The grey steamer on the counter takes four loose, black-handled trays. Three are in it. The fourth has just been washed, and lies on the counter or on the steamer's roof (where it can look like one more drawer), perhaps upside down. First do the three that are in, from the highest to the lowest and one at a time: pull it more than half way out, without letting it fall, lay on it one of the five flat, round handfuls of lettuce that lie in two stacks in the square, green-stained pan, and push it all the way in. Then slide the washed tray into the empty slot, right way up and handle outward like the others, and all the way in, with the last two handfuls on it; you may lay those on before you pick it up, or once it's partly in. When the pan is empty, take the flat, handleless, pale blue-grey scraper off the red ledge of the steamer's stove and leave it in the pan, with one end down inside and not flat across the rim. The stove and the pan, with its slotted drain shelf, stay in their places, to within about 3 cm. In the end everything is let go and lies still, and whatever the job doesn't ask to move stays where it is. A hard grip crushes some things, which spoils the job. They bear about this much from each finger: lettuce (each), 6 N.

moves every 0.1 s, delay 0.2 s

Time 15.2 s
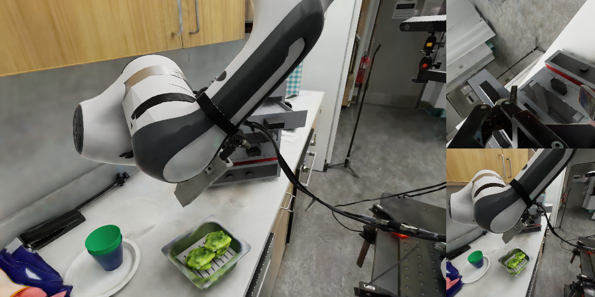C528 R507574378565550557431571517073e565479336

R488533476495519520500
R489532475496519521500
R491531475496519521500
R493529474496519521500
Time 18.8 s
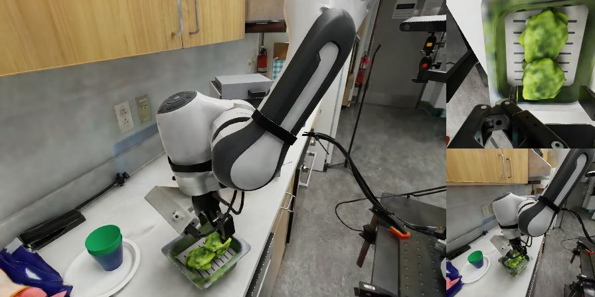C528 R492614355513598512432500574073e573472342

R500507501
R500512501
R501516501
R501514502
R500513504
R500511505
R499511505
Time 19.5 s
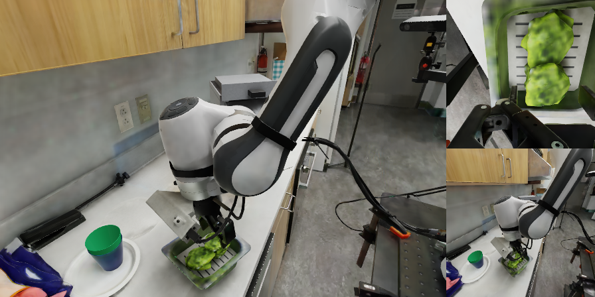C528 R493618354513599510433501574073e572473342

R499511505
R499512505
R499510505
R498507506
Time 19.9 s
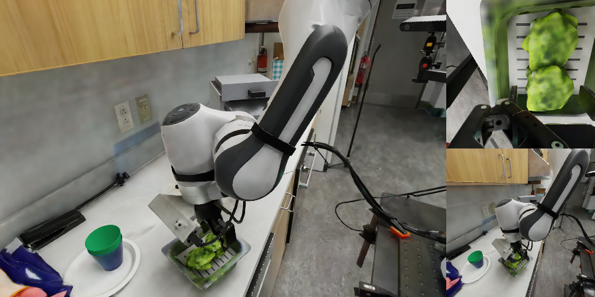C528 R493621354513599509433502574073e571475343

R498505506503499500500
R497503506503499500500
R497502506503499500500
R497502506503498500500
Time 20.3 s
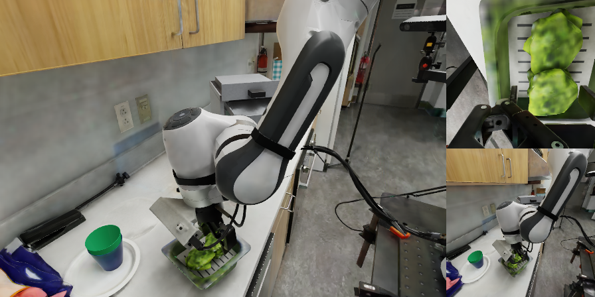C528 R494622354513599509433502575073e570475343

R497502506
R497501504
R497501503
R497500502
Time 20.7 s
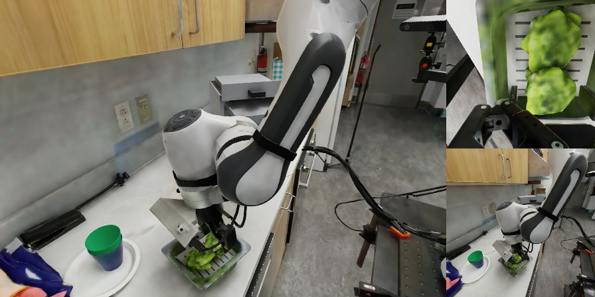C528 R494622355513599511433501574073e570476343

hold
hold
hold
hold
